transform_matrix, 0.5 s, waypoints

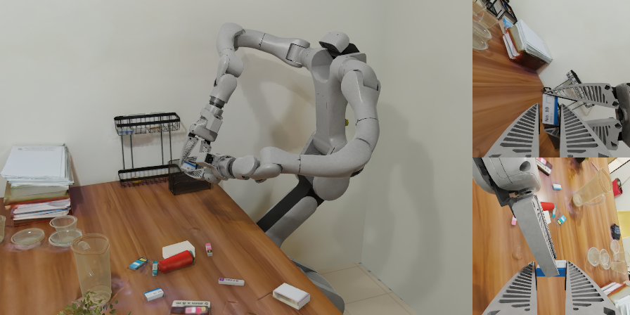R 573 -5 266, 49 18 -85, 87 -7 49, 55. L 573 11 267, 39 -88 -25, -47 -43 78, 37. Camera 1005 1686 932, -32 -88 -34, -94 34 0
right matrix: -0.025 0.870 0.492 0.573 0.981 -0.073 0.178 -0.005 0.191 0.487 -0.852 0.266; gripper: 0.055
left matrix: 0.793 -0.466 0.393 0.573 0.187 -0.427 -0.885 0.011 0.580 0.775 -0.251 0.267; gripper: 0.037

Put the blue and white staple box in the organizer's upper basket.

right matrix: -0.022 0.871 0.491 0.579 0.982 -0.075 0.176 -0.019 0.190 0.485 -0.853 0.262; gripper: 0.051
left matrix: 0.792 -0.466 0.393 0.563 0.186 -0.429 -0.884 0.035 0.581 0.774 -0.253 0.272; gripper: 0.042
